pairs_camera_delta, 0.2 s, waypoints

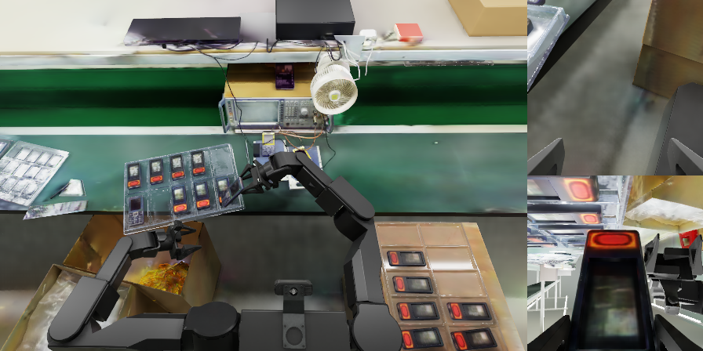R -77 36 1142, -84 46 29, 24 80 -55, 53. L -240 225 1134, 83 1 56, 38 72 -58, 68. Camera 1860, -3 -56 -83

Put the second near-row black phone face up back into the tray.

R: position x=+1 y=+0 z=+0 rotation rx=+0.3 ry=+0.0 rz=+0.0 grip=-11 | L: position x=+8 y=-38 z=+0 rotation rx=+3.1 ry=+4.2 rz=-2.1 grip=+1
